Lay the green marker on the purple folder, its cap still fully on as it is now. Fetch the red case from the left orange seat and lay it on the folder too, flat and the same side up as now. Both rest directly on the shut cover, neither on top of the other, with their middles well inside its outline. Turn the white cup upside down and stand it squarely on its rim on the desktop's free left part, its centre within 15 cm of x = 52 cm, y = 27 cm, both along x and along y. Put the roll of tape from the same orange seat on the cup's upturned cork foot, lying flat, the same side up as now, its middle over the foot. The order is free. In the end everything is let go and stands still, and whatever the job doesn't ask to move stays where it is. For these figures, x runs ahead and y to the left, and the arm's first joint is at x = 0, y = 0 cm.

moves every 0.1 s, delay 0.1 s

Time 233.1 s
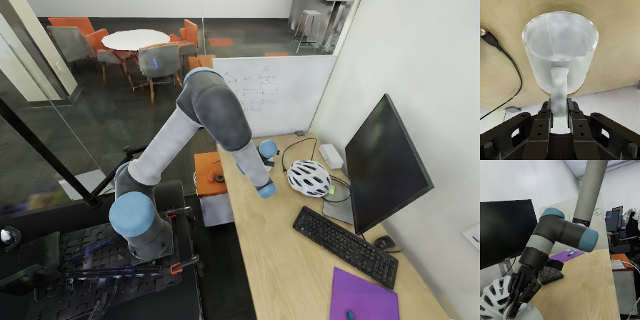C547 R550695448515572568402500521015

R500515499
R500513499
R500510499
R501508499
R501505499
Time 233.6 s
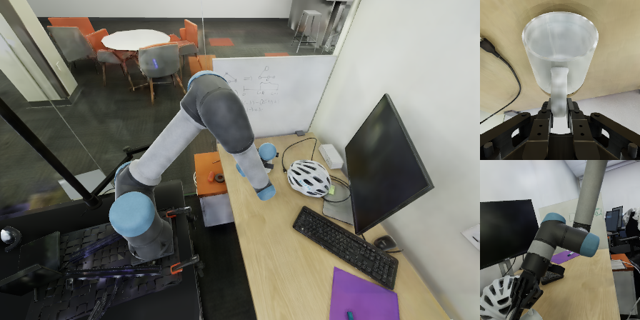C547 R549699448514572568402500521015

R501503499
R501501499500500500514
R501500499500500499512
R501501500492500501512
R501501500484500503512
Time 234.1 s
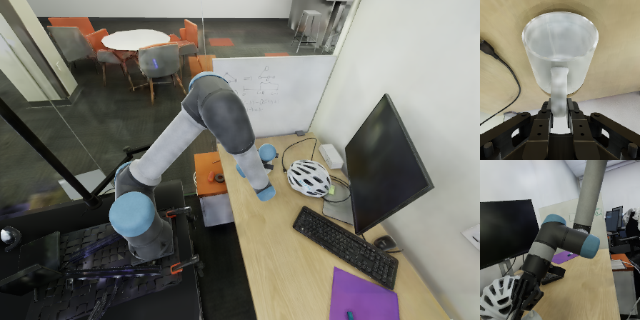C547 R550701448515572568402500521018

R501502500476500505506
R500501501471500506500
R499500501468500507500
R498499501467500507500
R498499501466499507500
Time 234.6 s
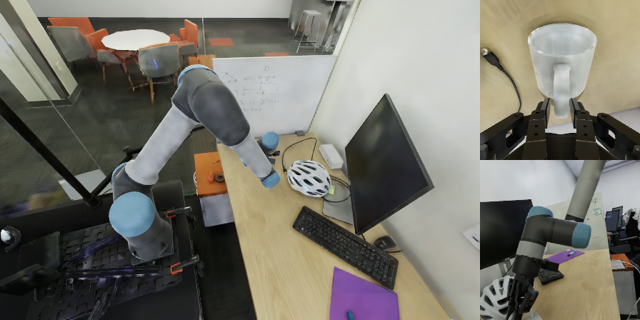C547 R550702448511586549402500522027

R498498500466499507500
R498498500465499507500
R498497500465500507500
R498498500465500507500
R497499500465500508500
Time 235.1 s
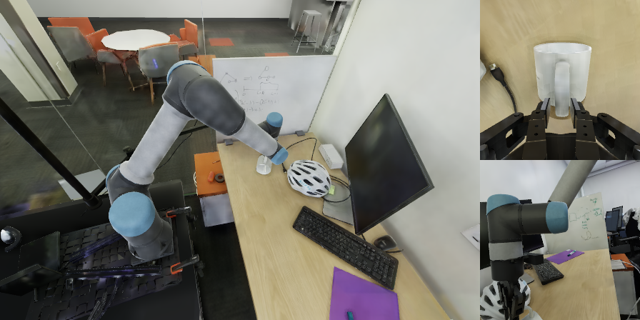C547 R551702448503599516402500521027

R497499500465500508500
R497500500465500508500
R497500500465499508500
R497500500465499507500
R497499500470499506500
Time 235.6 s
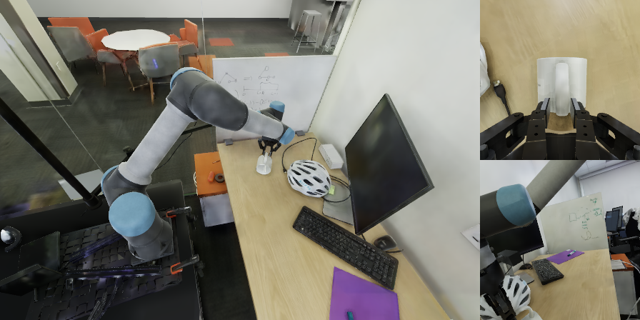C547 R551702448495598480402500522027

R497499500474499505500
R497499499482500504500
R497499499488500503500
R498500499493500502473
R498500500496500501473
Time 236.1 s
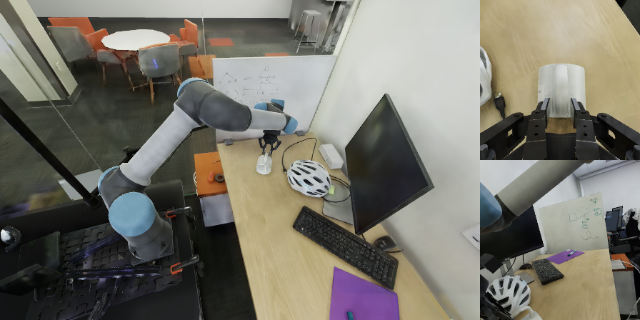C547 R550702448491590458402500522027

R498501500498500500473
R498501500
R497497495504500499485
R496493491509499498485
R496490488513499497485
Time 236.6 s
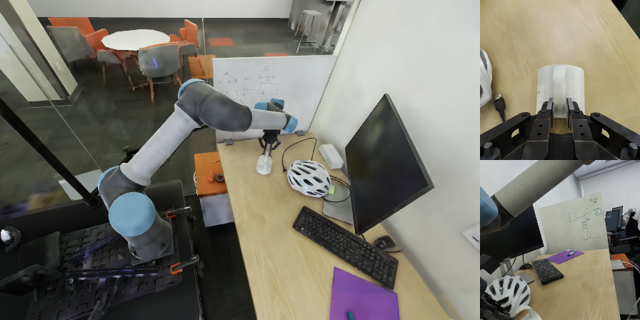C547 R550702448491590456402500522015

R496487485516500497490
R496485483518500496490
R497483482518500496490
R497483481519500496490
R497482481519500496490
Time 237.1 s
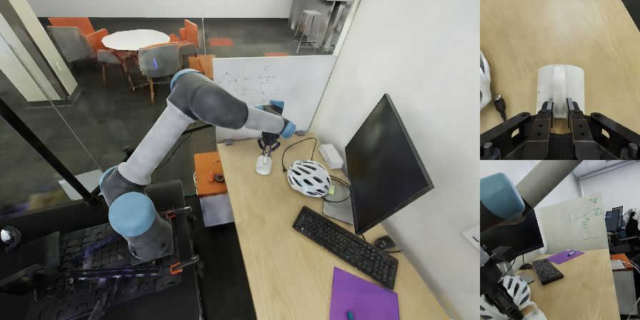C547 R549700444493595470402500521015

R498484483517500496490
R499487488512500497490
R500490492508500498490
R500493496505500498490
R501494498503500499490
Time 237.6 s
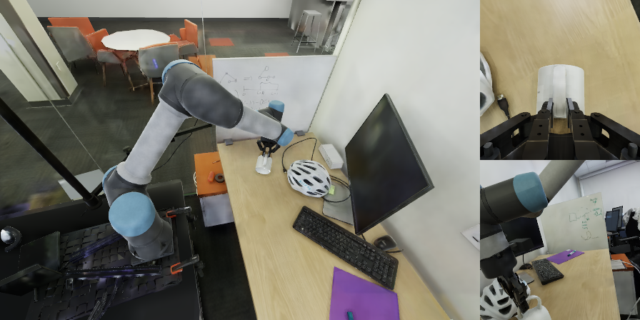C547 R548697440496599484402500521015

R501495499
R502495499
R502495499
R501496499
R501498500
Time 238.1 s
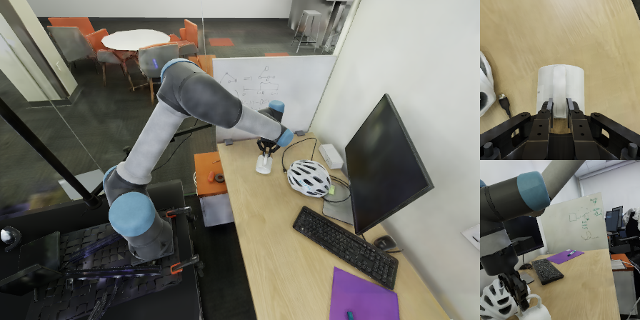C547 R548696439497599486402500521015

hold
hold
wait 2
R498500495505500499490
R497500489510500498490
R496499484515500497490
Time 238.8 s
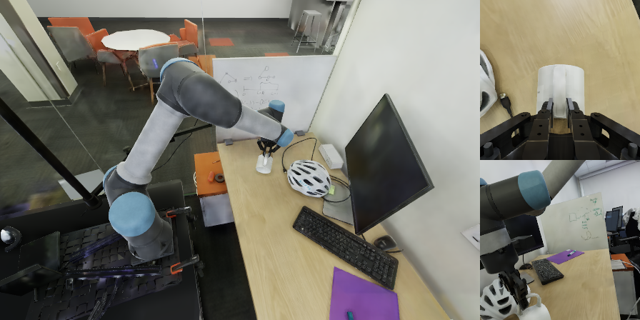C547 R548695439497599488402500521015

R496499481517500496490
R495499479518500496490
R495500478518500496490
R495500477517500496490
R494501477517500496490
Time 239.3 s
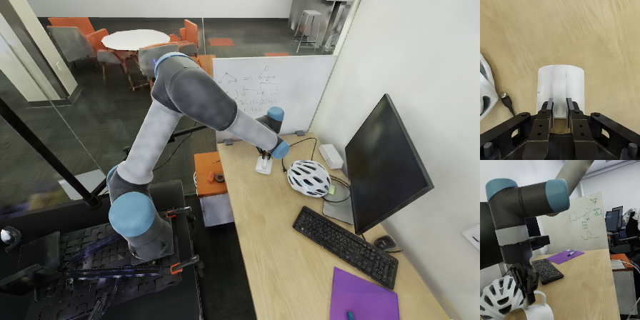C547 R547695433501600504402500521015

R494501477516500496490
R494502477516500496490
R494502477516500496490
R495503477516500496490
R495503477516500497490
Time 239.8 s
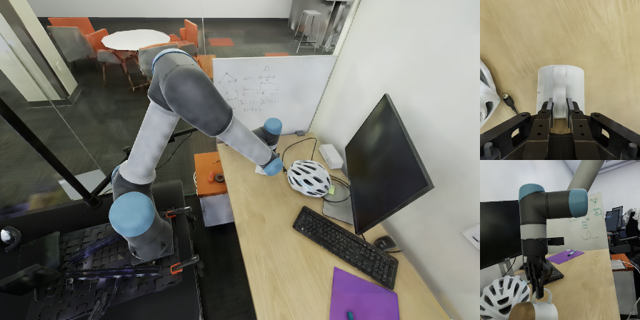C547 R545696427505598521402500521015

R495504478516500497490
R495504478515500497490
R494504478515500496490
R494505478516500496490
R494505478516500496490
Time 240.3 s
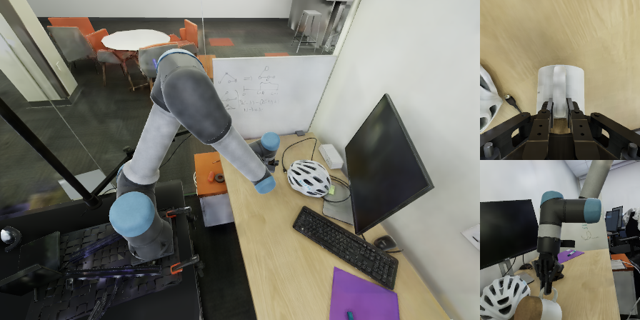C547 R544697420508593537402500521015

R494505478516500496490
R494507478516500497490
R494509478516500497490
R494510478516500497490
R494510479516500497490
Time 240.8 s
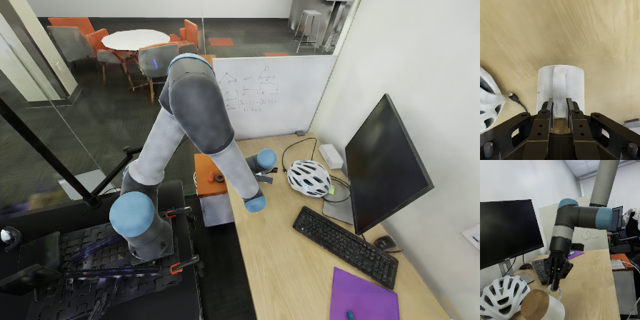C547 R543698413511585552402500521015

R494511479516500497490
R494512480517500497490
R494513480517500496490
R494514481518500496490
R494515482519500496490
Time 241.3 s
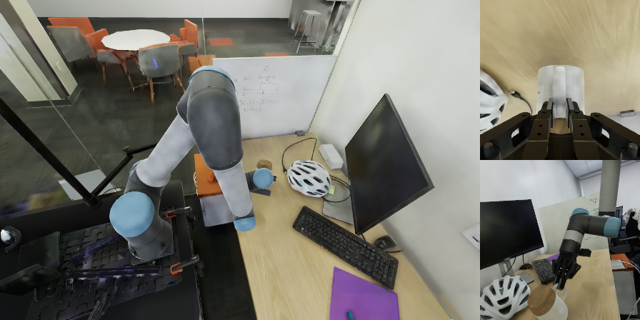C547 R541701407514574565402500521015

R494515483519500496490
R494516483519500496490
R494517484519500496490
R494517484519500496490
R494517486519500496490
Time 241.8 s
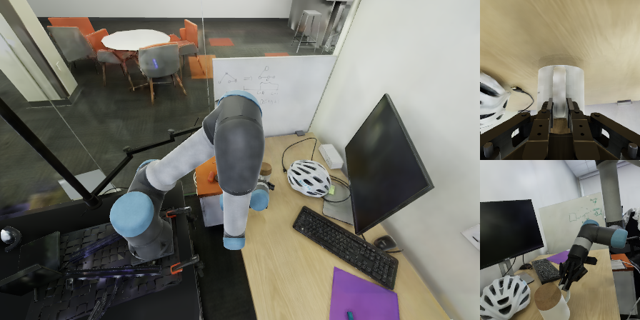C547 R540706402517559579402500521015

R495517487518500497490
R495515490515500497490
R496513492513500498490
R497510494509500499490
R498508496506500499490
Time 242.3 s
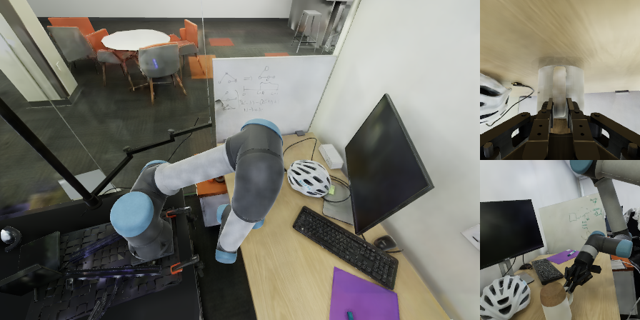C547 R539710398519545587402500521015

R499506498503500500490
R499505499
R499503500501500500540
R499502500500500500540
R499501500500500500540
